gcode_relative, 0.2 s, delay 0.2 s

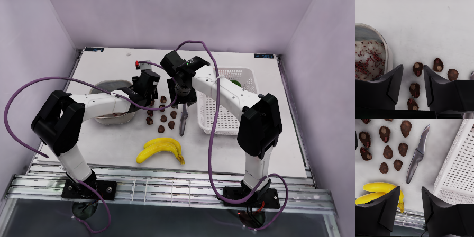R 315 -36 149, 38 10 -92, 27 -96 1, 42. L 413 124 100, 84 14 -53, 16 -99 -1, 42. Camera -164 -49 821, 52 3 -85, 5 -100 -1

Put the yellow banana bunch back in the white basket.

T1 G91 G1 X-8.1 Y4.6 Z-1.5 A-0.3 B1.1 C4.7 S84.0
T2 G91 G1 X-12.3 Y21.1 Z7.3 A0.2 B-1.1 C-0.7 S43.3
